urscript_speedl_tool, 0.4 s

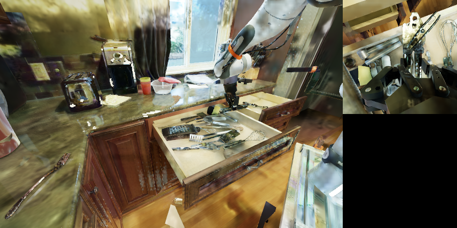R 385 372 747, 24 96 -11, 7 -13 -99, 43. Camera 336, -1 48 88, 100 3 0

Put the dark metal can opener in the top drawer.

speedl(in_tool([0.105, -0.049, 0.016, 0.00, 0.02, -0.05]), a=5)
rq_move(247)
